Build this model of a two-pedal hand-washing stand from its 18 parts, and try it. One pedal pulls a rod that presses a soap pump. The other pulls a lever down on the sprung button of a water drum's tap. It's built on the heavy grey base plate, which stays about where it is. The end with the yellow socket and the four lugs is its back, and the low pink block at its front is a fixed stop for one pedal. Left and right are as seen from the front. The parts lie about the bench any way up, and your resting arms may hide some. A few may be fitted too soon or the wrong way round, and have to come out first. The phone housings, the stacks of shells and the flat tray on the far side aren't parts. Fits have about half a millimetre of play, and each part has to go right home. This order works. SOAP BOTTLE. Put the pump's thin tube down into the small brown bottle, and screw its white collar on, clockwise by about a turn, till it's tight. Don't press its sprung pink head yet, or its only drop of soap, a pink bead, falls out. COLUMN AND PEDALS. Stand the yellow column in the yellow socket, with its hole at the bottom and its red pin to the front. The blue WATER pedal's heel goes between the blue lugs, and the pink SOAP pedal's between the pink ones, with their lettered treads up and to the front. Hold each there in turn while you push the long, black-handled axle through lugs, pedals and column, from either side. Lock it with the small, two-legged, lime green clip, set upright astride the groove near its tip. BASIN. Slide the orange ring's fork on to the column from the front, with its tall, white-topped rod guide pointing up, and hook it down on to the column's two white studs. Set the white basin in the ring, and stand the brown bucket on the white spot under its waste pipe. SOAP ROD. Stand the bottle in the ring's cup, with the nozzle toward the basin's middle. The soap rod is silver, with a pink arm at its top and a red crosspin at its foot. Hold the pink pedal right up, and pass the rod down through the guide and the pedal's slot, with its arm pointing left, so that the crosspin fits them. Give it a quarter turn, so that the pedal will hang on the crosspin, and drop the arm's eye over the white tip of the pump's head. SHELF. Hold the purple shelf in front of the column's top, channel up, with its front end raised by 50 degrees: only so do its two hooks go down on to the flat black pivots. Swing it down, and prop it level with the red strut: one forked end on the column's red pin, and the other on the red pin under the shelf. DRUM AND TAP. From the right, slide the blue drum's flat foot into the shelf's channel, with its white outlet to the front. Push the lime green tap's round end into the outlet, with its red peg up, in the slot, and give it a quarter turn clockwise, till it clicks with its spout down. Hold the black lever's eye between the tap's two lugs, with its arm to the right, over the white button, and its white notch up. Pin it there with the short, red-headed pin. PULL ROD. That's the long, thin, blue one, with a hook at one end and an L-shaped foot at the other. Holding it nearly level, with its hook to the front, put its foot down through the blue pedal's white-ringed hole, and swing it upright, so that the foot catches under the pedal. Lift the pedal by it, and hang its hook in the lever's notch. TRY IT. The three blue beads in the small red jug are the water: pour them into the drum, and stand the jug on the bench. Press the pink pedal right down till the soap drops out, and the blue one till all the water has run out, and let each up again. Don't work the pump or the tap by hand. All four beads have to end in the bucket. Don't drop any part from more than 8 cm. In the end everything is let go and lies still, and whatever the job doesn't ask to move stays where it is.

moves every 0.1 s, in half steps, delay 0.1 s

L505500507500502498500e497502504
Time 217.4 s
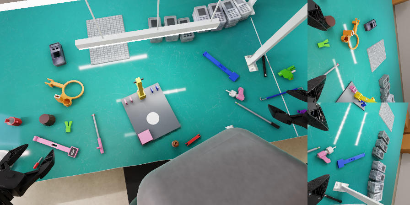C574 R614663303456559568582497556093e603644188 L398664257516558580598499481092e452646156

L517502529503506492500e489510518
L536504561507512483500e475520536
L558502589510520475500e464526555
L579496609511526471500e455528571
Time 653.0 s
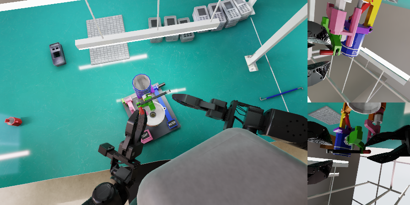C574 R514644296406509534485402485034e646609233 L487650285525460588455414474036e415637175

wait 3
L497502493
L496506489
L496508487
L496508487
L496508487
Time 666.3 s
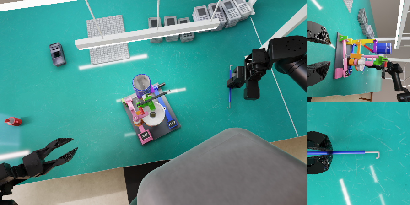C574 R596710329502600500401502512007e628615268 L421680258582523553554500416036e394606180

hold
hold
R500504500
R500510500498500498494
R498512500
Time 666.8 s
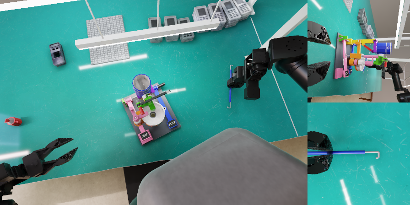C574 R596710329502600500401502513007e628615268 L421680258582523553554500416036e394606180

R498510500
R500508500
R500508500500500498494
R498510500
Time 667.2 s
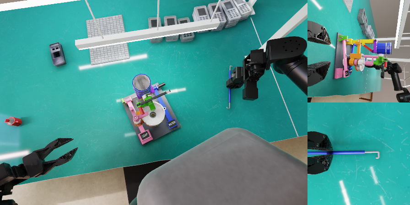C574 R596712329503600499401503513007e627616269 L421680258582523553554500416036e394606180

R498508498
R498508498
R500510500
R500510500
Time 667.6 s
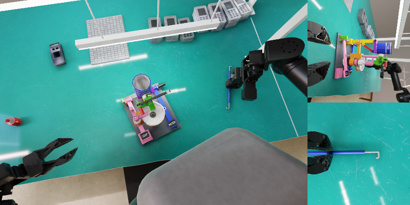C574 R596713329504600500401504512007e626616269 L421680258582523553554500416036e394606180

R500510498
R500510498
R498512498
R498508498
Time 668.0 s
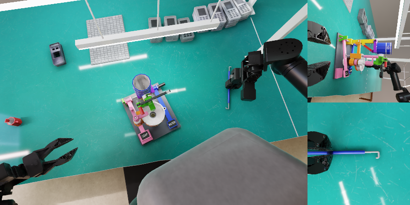C574 R596715330504600500401504513007e626617269 L421680258582523553554500416036e394606180

R500504498
hold
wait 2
R500500500500500500526
R500500500500500500526
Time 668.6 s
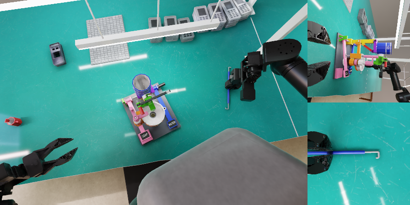C574 R596716329504600499401504513009e626617269 L421680258582523553554500416036e394606180

R500500500500500500522
R500498500500500500508
R498486502
R498476502
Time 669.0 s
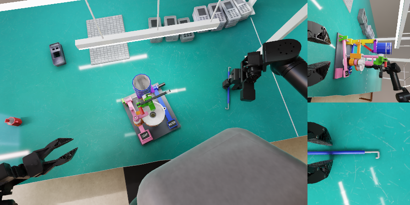C574 R596715329504600499401504513032e626617269 L421680258582523553554500416036e394606180

R497470504
R497468504
R497466504
R497466506
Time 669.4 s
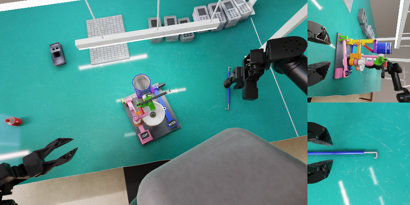C574 R596710329504600499401504513032e627615268 L421680258582523553554500416036e394606180

R499478506
R497492506
R498496502
R498496502
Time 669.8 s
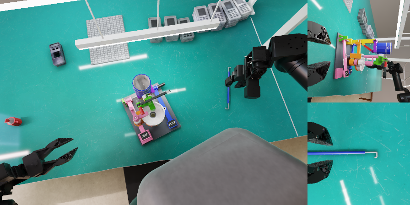C574 R596707329504600499401504513032e628614268 L421680258582523553554500416036e394606180

R498498502
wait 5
R504500501502500500500e505496495
R510498502508502499500e519486485
R516498499514504498500e535474472
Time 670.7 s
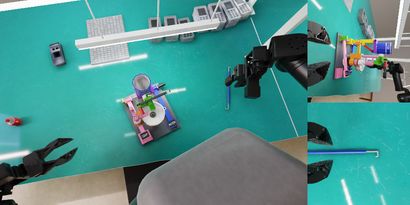C574 R596706330503600501401503513032e630613267 L421680258582523553554500416036e394606180

R516498491518502499500e545464461
R511496484522498500500e548454456
R502492478522496504500e547450453
R493490470519494505500e538452456
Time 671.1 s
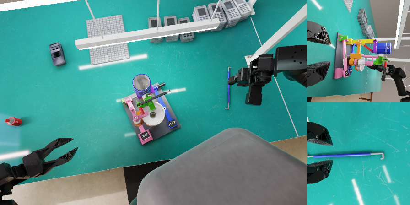C574 R598704331502598517401500516032e638605260 L421680258582523553554500416036e394606180

R489488472515494505500e528458464
R488494474508496503500e516474478
R496500485e505490493
R501504494
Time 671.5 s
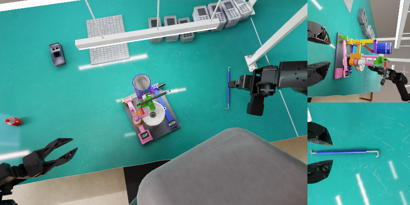C574 R596702327499596527401495513032e643598254 L421680258582523553554500416036e394606180

hold
hold
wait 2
R500512502
R499524506
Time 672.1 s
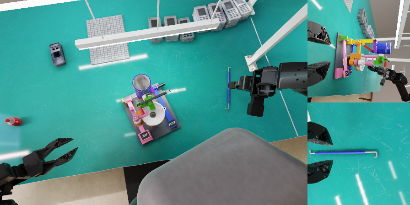C574 R596703327499596527401495513032e643598254 L421680258582523553554500416036e394606180

R499530506
R501532504
R500524502
R500524502
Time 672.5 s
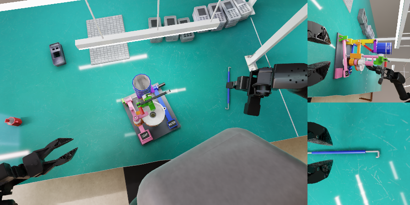C574 R596708328499596527401495513032e642602255 L421680258582523553554500416036e394606180

R499526504
R500530502
R500526500
R502522500
